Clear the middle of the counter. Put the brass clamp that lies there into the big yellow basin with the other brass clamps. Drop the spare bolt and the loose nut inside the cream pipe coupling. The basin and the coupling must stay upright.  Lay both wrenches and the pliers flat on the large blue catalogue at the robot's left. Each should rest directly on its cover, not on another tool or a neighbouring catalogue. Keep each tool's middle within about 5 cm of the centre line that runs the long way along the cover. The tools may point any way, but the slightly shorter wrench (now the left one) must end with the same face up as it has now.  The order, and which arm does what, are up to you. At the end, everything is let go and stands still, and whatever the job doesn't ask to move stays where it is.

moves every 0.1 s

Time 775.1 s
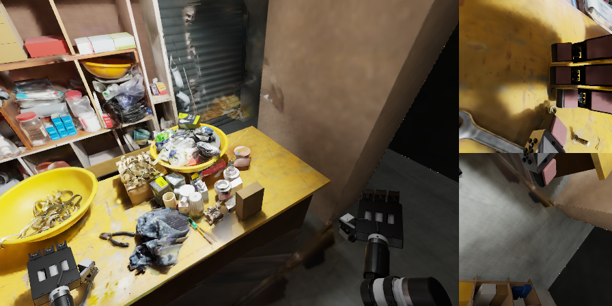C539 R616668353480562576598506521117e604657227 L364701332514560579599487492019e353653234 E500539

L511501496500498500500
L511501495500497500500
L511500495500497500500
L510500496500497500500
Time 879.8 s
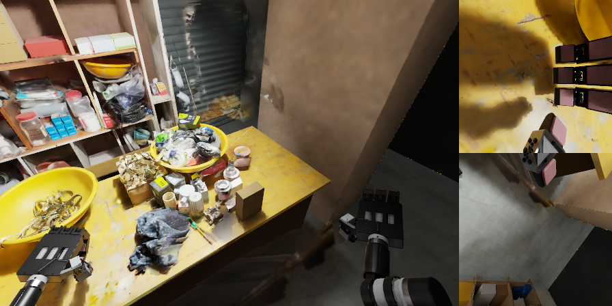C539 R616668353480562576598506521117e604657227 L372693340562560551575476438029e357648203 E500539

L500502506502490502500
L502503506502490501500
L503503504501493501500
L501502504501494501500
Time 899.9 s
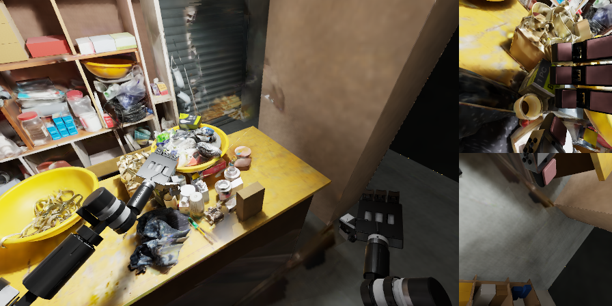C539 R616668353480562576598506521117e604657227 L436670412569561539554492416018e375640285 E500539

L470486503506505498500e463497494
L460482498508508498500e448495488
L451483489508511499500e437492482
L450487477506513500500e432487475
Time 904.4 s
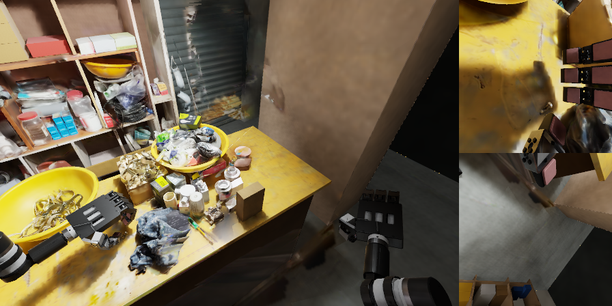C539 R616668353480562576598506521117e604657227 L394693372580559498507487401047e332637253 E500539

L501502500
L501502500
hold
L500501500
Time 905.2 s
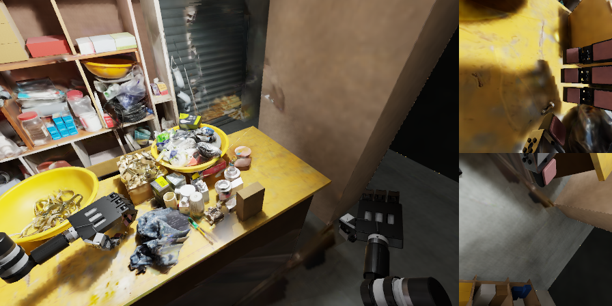C539 R616668353480562576598506521117e604657227 L394695372580559498507487401047e334638253 E500539

hold
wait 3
L500502500500501500495
L501503500500502500495
L501503501
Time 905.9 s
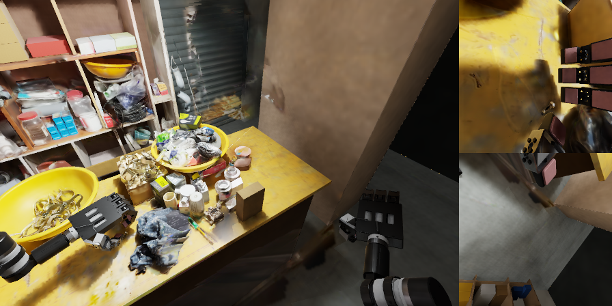C539 R616668353480562576598506521117e604657227 L394696372580559497505488401043e334638254 E500539

L501503501500501500500
L501503500
L501502500500501500500
L501502500
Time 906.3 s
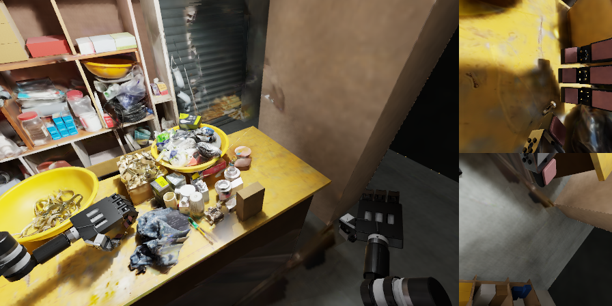C539 R616668353480562576598506521117e604657227 L395697373580559495504488401043e335639255 E500539

hold
L500502500
L500502500
L500502500
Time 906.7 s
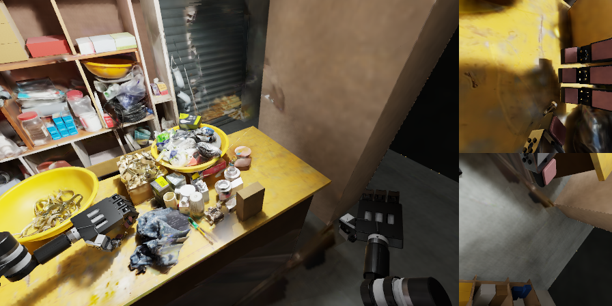C539 R616668353480562576598506521117e604657227 L395698373580559495503488401043e336639255 E500539

L500502500
L500502500
L500502500
L500502500
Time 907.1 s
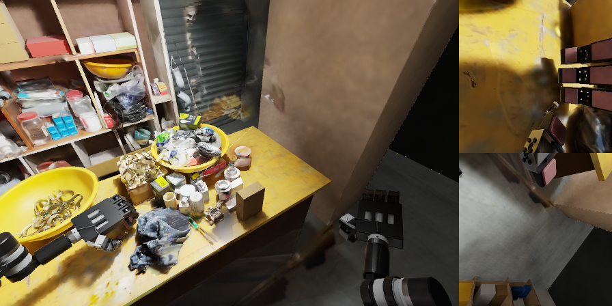C539 R616668353480562576598506521117e604657227 L395699373580559495503488401043e337639255 E500539

L500502500
hold
hold
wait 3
L500502500
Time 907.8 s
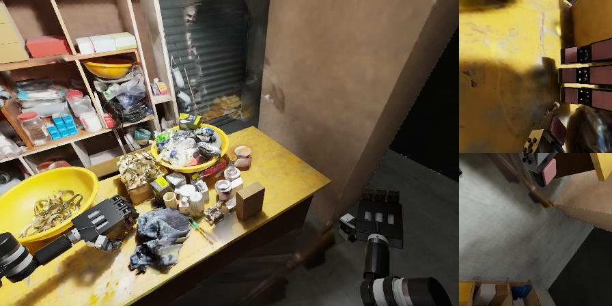C539 R616668353480562576598506521117e604657227 L395700373580559495503488401043e337640256 E500539

L500503500
L500503499
L500503499
hold
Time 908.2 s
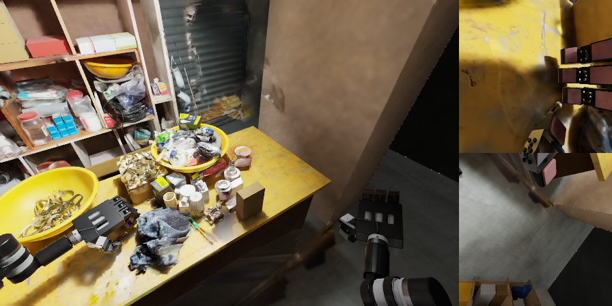C539 R616668353480562576598506521117e604657227 L395701373580559496504488401042e338640256 E500539

L500502500
L500502500
L500502500
L500502500
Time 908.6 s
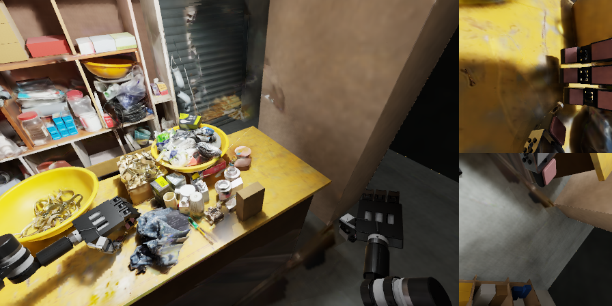C539 R616668353480562576598506521117e604657227 L395702373580559496504488401042e338640256 E500539

L501502500
L501503499
hold
L500502499
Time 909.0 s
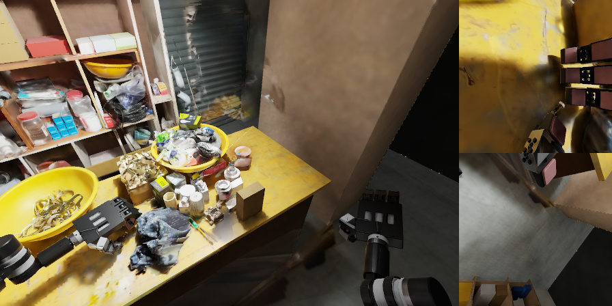C539 R616668353480562576598506521117e604657227 L395702373580559496504488401042e339641256 E500539

hold
L500502500
L500503500
L501502499
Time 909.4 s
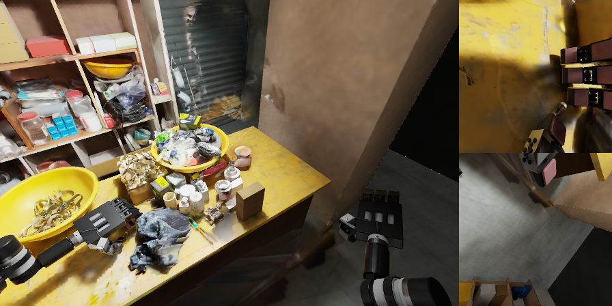C539 R616668353480562576598506521117e604657227 L395703373580559496504488401042e339641256 E500539

hold
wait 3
L500501499498500501500
L500502499497500501500
hold
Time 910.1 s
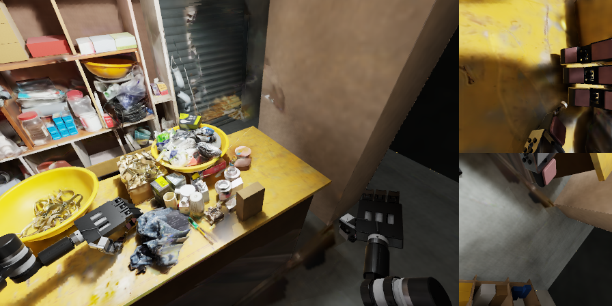C539 R616668353480562576598506521117e604657227 L395703373580560494504486401042e339640257 E500539

hold
hold
hold
L500500500499500500488
L500500500499500500488
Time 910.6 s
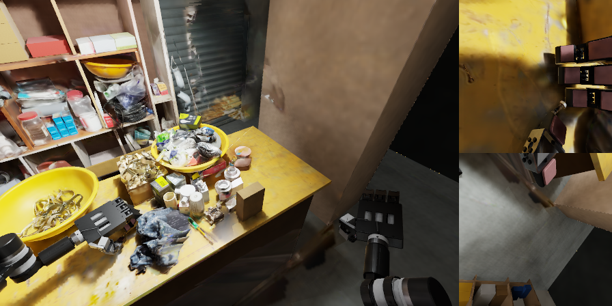C539 R616668353480562576598506521117e604657227 L395704373580560494504485401030e338640257 E500539

hold
hold
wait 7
L500498500
L500497500
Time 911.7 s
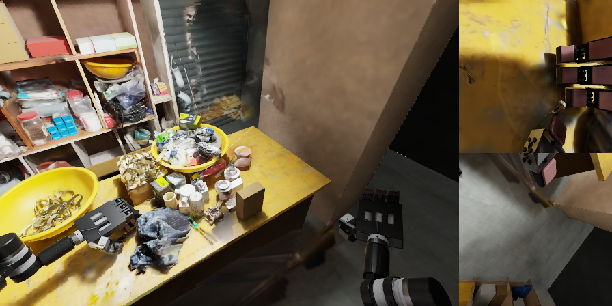C539 R616668353480562576598506521117e604657227 L395703373580560494504485401030e338640257 E500539

L500497500
L500496500
L500496500
L500497500
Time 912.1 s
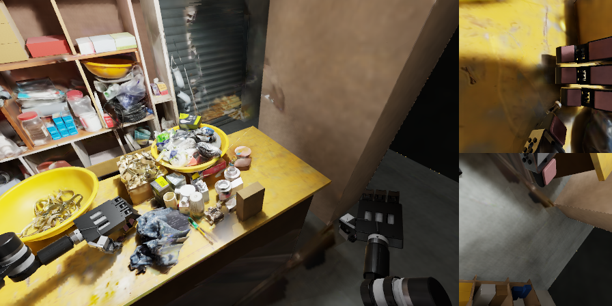C539 R616668353480562576598506521117e604657227 L395702373580560494504485401030e337640257 E500539

L500496500
L500497500
hold
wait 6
L500495500500500500514
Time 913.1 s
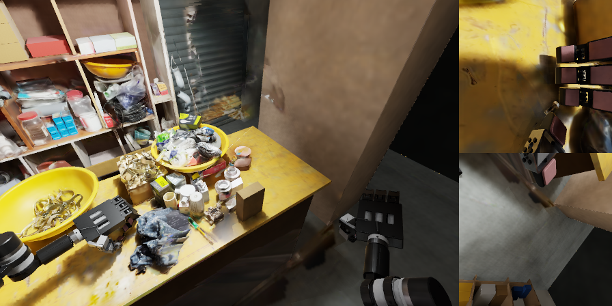C539 R616668353480562576598506521117e604657227 L395701372580560494504484401035e336639256 E500539

L500490500500500500514
L498487500
L497486500
L497489500
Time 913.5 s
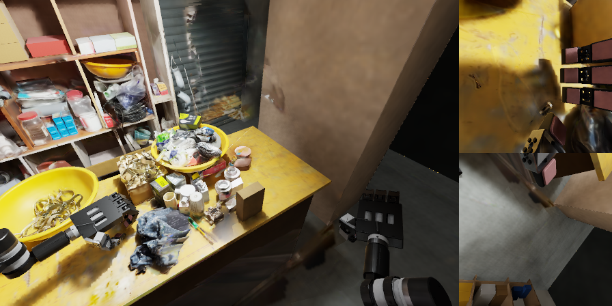C539 R616668353480562576598506521117e604657227 L394696372580560494504484401044e333637256 E500539

L499495500
hold
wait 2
Le500500500
L501499502500498500500e499499500
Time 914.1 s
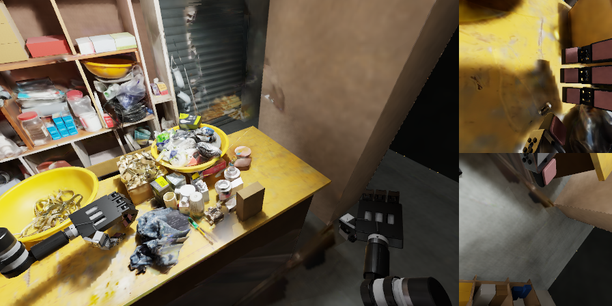C539 R616668353480562576598506521117e604657227 L394695373580560494504485401044e333636255 E500539

L502497505499495499500e498498500
L503496505497493498500e497497501
L504495505497492498500e496496501
L505495504497491498500e495496501
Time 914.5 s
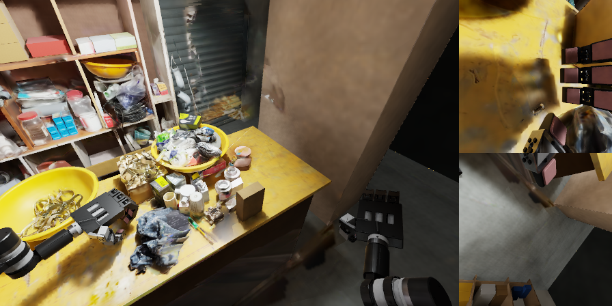C539 R616668353480562576598506521117e604657227 L395693375582557502516480403044e331635256 E500539

L505495502496490498500e494495501
L504496499495489498500e494495501
L504497496495489497500e494495500
L503498494496490497500e495496500
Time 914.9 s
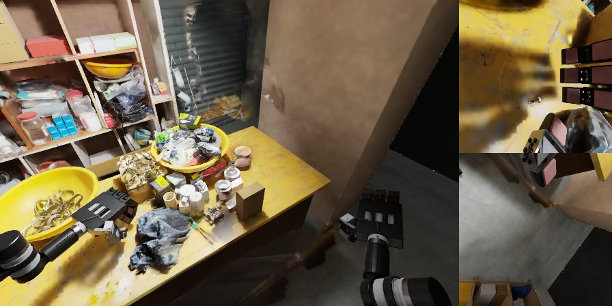C539 R616668353480562576598506521117e604657227 L397692374583554512531472409044e328633256 E500539

L502500492496490497500e496497499
L501501492496492498500e496497500
L500500492497493498500e496496500
L500500493498494498500e497497500
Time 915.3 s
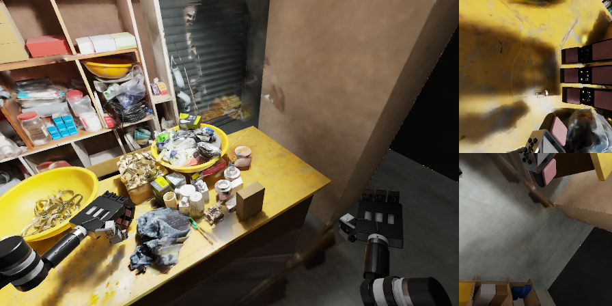C539 R616668353480562576598506521117e604657227 L397692371584551520541466415044e327632256 E500539

L500500496499497500500e498498500
Le500499500
hold
hold
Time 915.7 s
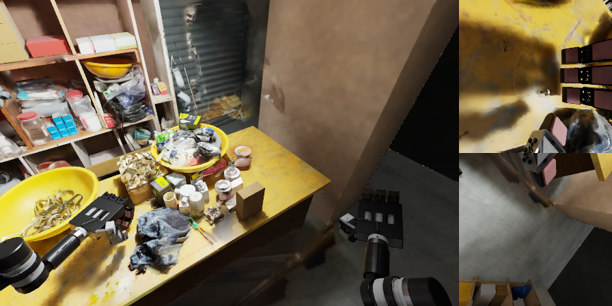C539 R616668353480562576598506521117e604657227 L397692370583551521542466416044e327632256 E500539

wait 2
L500506500
L500512500
L500511499
L500510499
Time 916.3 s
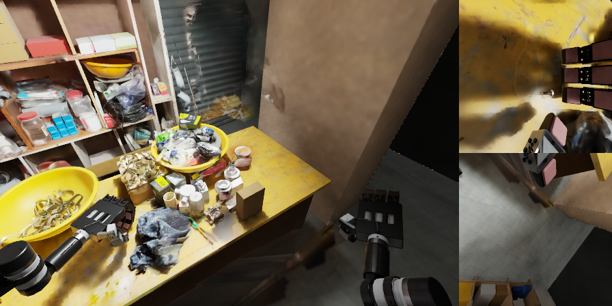C539 R616668353480562576598506521117e604657227 L397696370583551521542466416044e329635254 E500539

L500511500
L500509500e510510493
L501506500e508507494
L500503498
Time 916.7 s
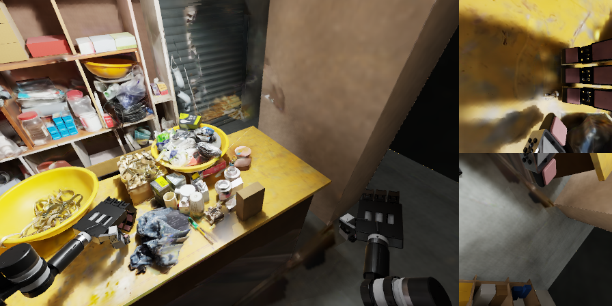C539 R616668353480562576598506521117e604657227 L397700370583551521542466416044e332638252 E500539

L499500496
L498500494
L498500493
L497500491
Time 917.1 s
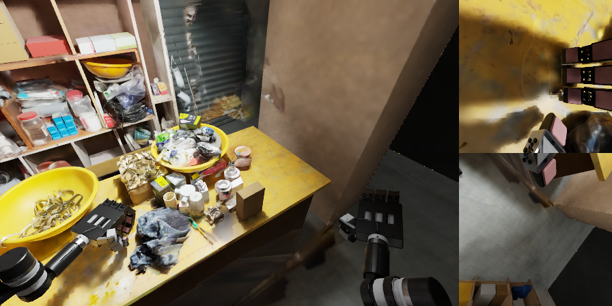C539 R616668353480562576598506521117e604657227 L397700368583551521542466416044e332638250 E500539

L495500488
L497500492
L497500493
L496500489
